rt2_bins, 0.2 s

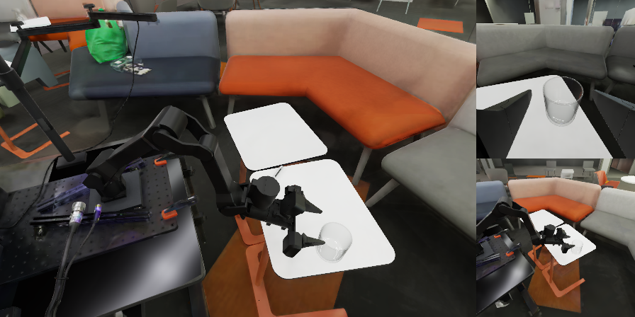R 500 -290 117, 83 -48 -28, -49 -87 1, 86. Camera 214 -534 700, 21 68 -70, 94 -34 -4

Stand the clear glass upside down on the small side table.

0 129 124 123 128 126 126 0
